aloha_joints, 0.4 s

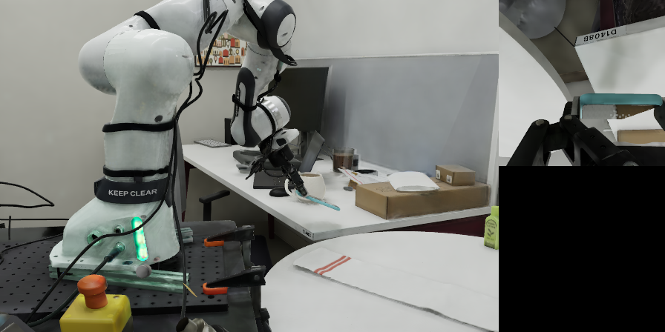R joints 40 57 25 -89 -76 129 111, 423 569 107, 51 -10 -85, 3 99 -10, 72. Camera 118 -830 486, 9 98 -20, 100 -10 0
[0.693, 0.998, 0.437, -1.560, -1.328, 2.252, 1.940, 0.82]

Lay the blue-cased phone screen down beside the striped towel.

[0.469, 0.814, 0.555, -1.807, -1.123, 2.306, 1.647, 0.35]
